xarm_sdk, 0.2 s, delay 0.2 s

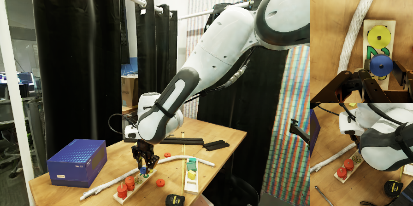R 585 124 53, 10 2 -99, -98 -18 -10, 36. Camera 125 470 495, 72 -65 -24, -68 -74 -2
arm.set_servo_cartesian([585.5, 124.3, 53.2, -174.2, 0.1, -79.6])
arm.set_gripper_position(353)

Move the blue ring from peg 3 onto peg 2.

arm.set_servo_cartesian([582.9, 123.3, 45.4, -173.3, 0.2, -79.2])
arm.set_gripper_position(244)
